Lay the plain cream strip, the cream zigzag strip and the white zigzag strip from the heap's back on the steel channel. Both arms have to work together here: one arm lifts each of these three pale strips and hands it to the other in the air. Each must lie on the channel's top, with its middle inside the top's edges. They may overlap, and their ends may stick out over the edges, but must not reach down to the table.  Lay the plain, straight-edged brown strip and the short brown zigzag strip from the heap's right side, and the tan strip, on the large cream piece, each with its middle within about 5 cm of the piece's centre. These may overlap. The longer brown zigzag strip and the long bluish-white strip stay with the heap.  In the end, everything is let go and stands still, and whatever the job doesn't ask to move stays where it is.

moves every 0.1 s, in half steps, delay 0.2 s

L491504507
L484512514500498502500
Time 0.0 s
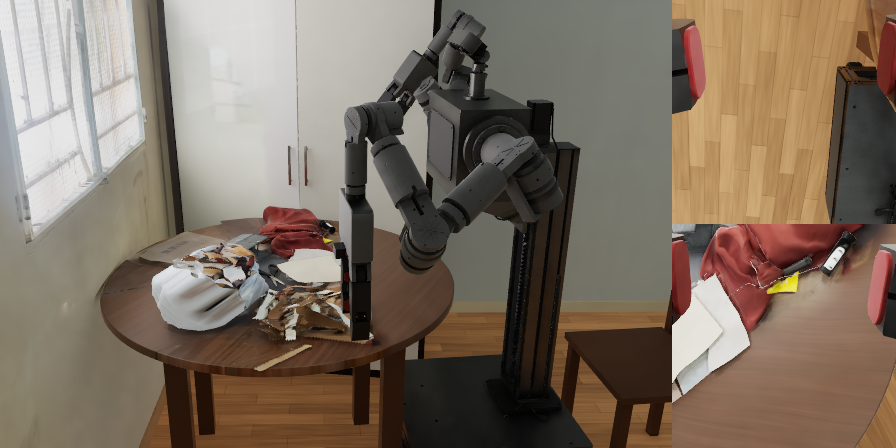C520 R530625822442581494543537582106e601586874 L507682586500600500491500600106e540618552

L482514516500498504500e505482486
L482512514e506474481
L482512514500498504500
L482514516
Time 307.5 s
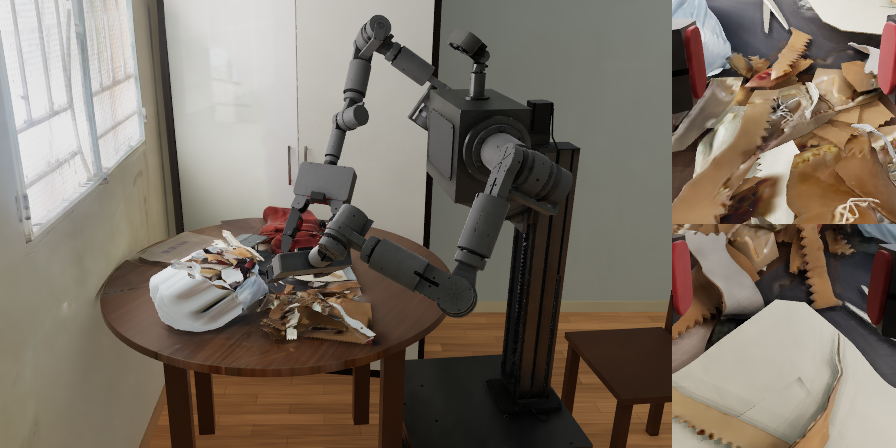C520 R474696713478576439406500535106e520554813 L468693674477550583597505524106e557654560

R491510473485530452500e469564527
R499498474483526456500e475558526
R500490478484520464500e484546520
R499490486490512477500e491528511
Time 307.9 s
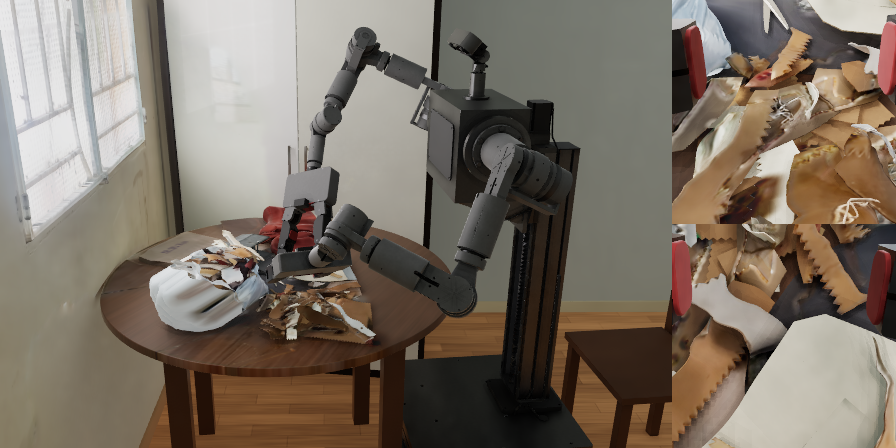C520 R470699707492574434425540554106e512567818 L468693674477550583597505524106e557654560

R501496494497504492500e496512504
hold
hold
hold
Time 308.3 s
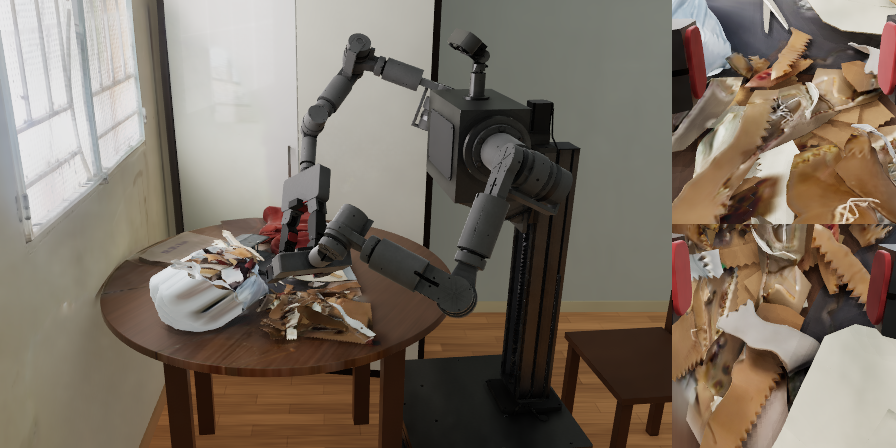C520 R470697705495572431433549555106e511572820 L468693674477550583597505524106e557654560

hold
R500506500
R500512498
R500512498
R500512498
R498510500e496498483
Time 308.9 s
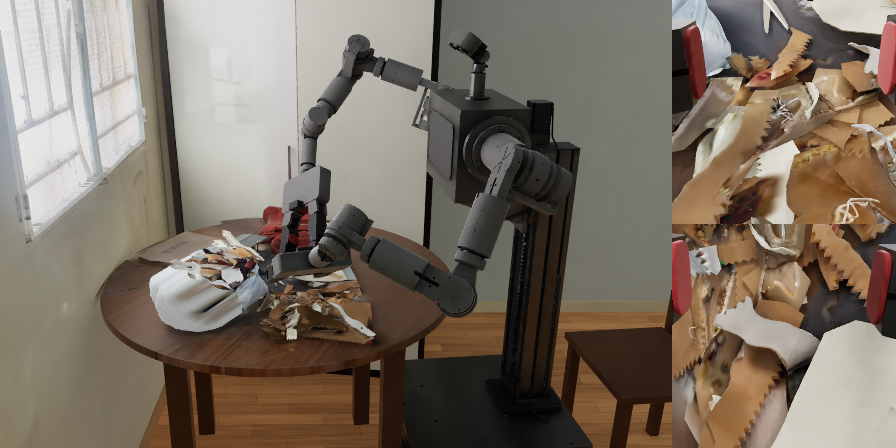C520 R471699705495572431433549556106e510573820 L468693674477550583597505524106e557654560

R498510500e496496481
R500508498
R500506498
R500506498
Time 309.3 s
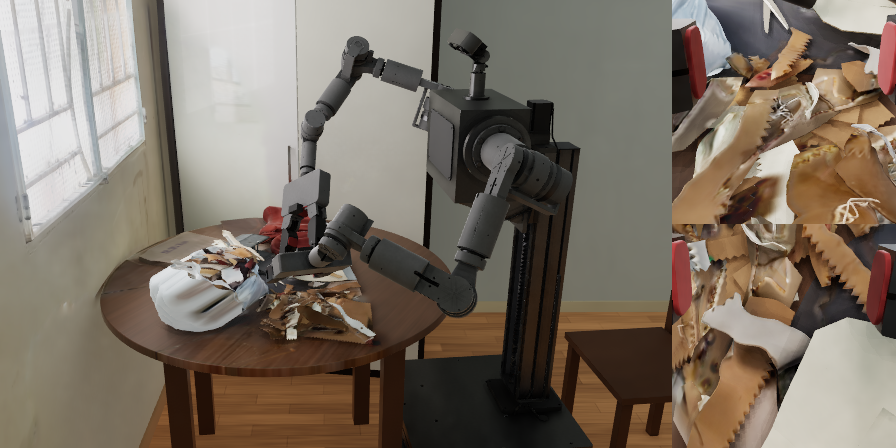C520 R470701705495572431433549556106e509573818 L468693674477550583597505524106e557654560

R500506498
R500506500
R500504500
R500504500
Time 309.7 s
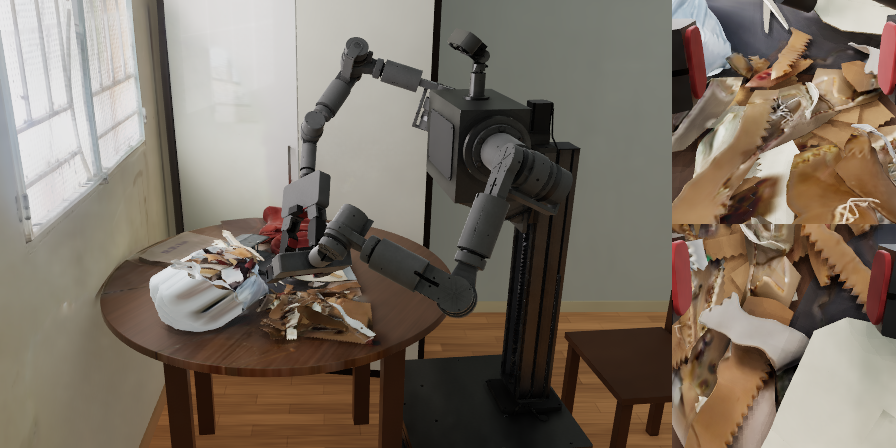C520 R470702705495572431433549556106e509574818 L468693674477550583597505524106e557654560

R498504500
R498504498
R500506498e497498488
R500506500e497498490
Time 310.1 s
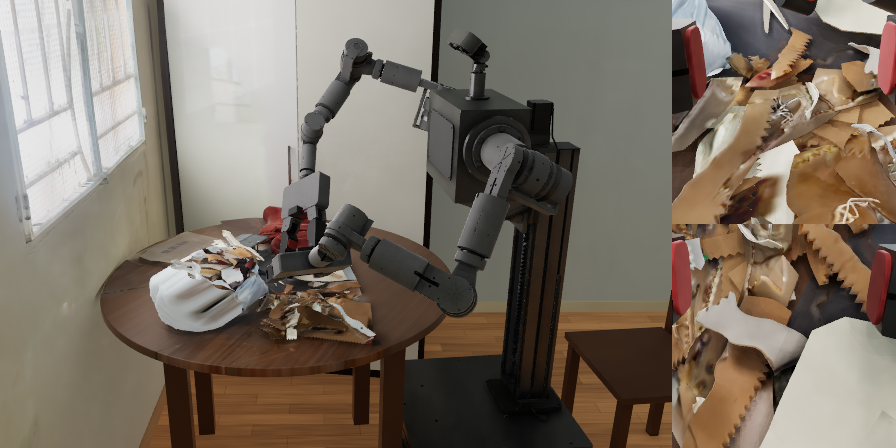C520 R470703705495572431433549556106e509574817 L468693674477550583597505524106e557654560

R500504500
R500504500
R500504498
R498504500
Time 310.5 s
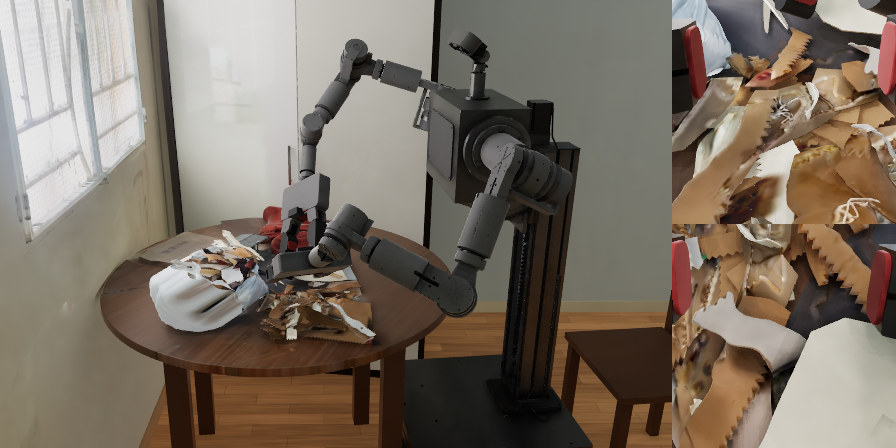C520 R470704704495572431433549555106e508574816 L468693674477550583597505524106e557654560

R498504500
hold
hold
hold
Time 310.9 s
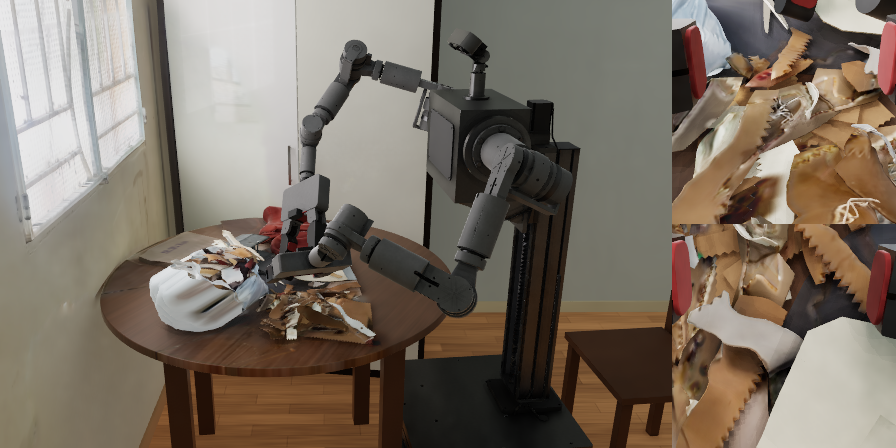C520 R470705704495572431433549556106e508575816 L468693674477550583597505524106e557654560

hold
R500502500
R500504498
R500504498
R500504498
hold
R500504500
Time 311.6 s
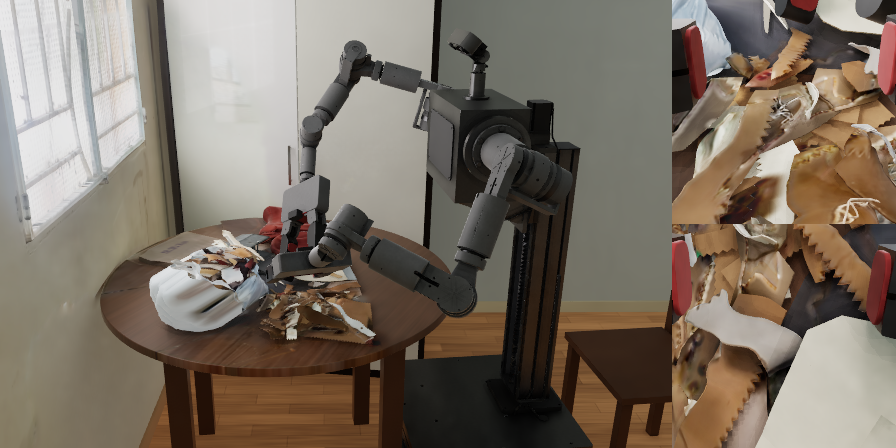C520 R470706704495572431433549556106e508576816 L468693674477550583597505524106e557654560

R500504498
R500504498
hold
R500504498
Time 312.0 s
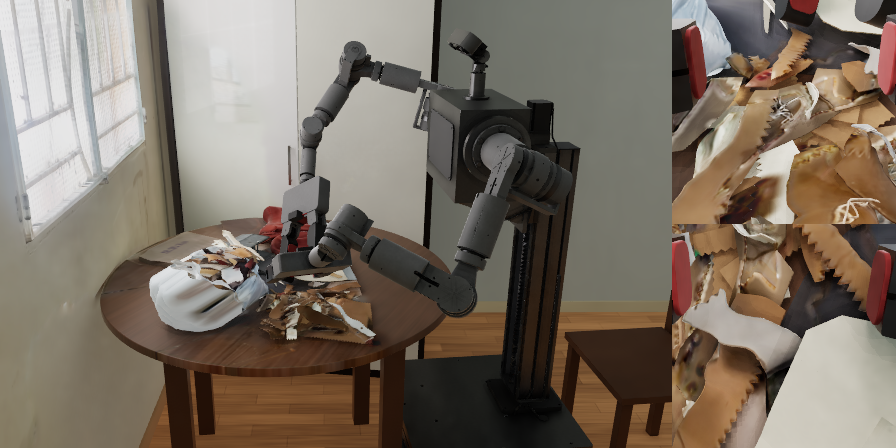C520 R470706704495572431433549556106e508576816 L468693674477550583597505524106e557654560

R500506498
R500504500
hold
hold
